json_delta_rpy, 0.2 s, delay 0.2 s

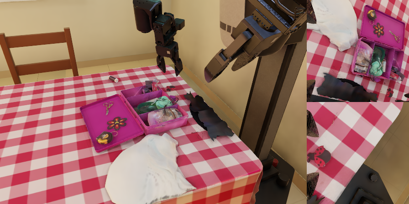R 209 -227 78, -25 -16 -96, -53 85 0, 62. L 330 248 297, 13 -49 -86, -97 -26 1, 91. Camera 675 650 546, -33 -78 -53, -92 40 0

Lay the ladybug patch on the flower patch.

{"right": {"position": {"x": -3.1, "y": -1.1, "z": -8.6}, "rotation": {"roll": -0.1, "pitch": 0.1, "yaw": -0.1}, "grip": 0.69}, "left": {"grip": 1.00}}
